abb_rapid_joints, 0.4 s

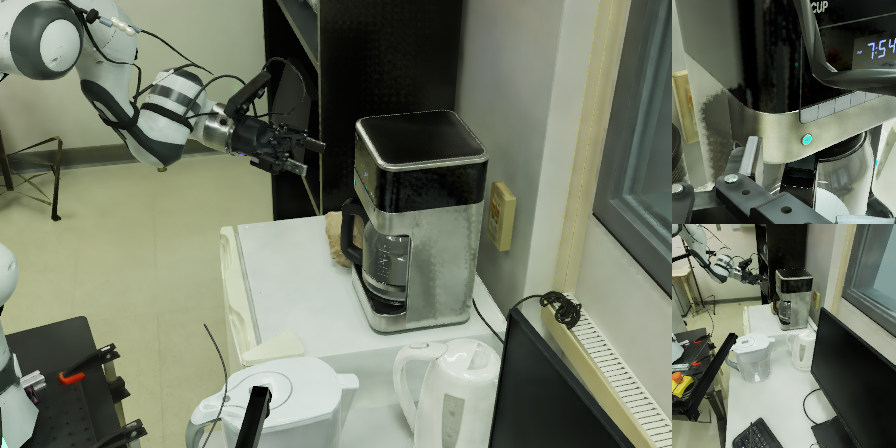R joints 36 22 0 -115 -90 105 -42, 640 179 287, 71 -68 -18, -69 -72 -1, 88. Camera 130 -1089 1005, 34 78 -53, 92 -40 0
MoveAbsJ [36.3,21.8,0.1,-115.0,-90.3,104.6,-42.2], vmax, fine, tool0;
g_MoveTo 87.8;

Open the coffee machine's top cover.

MoveAbsJ [36.2,22.1,-0.2,-113.6,-90.8,105.3,-43.8], vmax, fine, tool0;
